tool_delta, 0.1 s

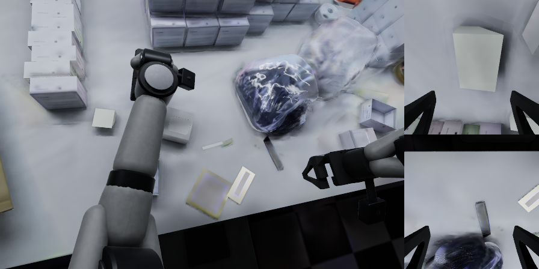R 381 469 78, -1 100 -1, -98 -1 -19, 89. L -48 545 306, -17 97 17, -3 17 -99, 79. Camera 608, 18 93 31, 98 -19 0

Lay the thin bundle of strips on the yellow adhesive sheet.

R501500502500500500499 L501501514500500498489
